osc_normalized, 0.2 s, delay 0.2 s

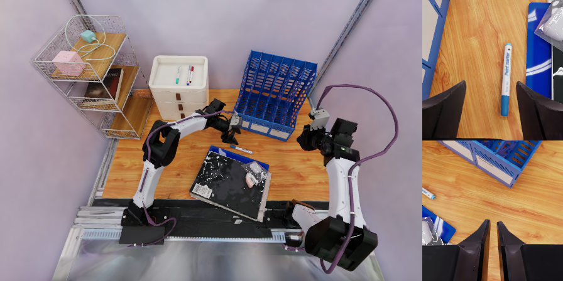R 294 -349 195, 79 21 -58, 25 -97 0, 9. L 366 -107 82, -22 -89 -41, -97 26 -5, 56. Camera -114 11 860, 51 2 -86, 2 -100 -1

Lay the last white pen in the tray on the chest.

[0.000, 0.000, 0.000, 0.000, 0.000, 0.000, 0.81, 0.002, -0.002, -0.001, -0.003, 0.000, 0.007, -0.23]
